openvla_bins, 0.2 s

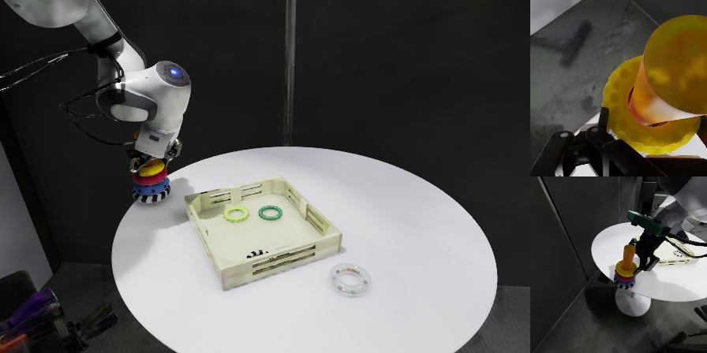R -312 -20 953, -38 54 75, 73 -32 60, 79. Camera 522, 0 -88 -47

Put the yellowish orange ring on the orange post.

133 128 128 128 128 128 181
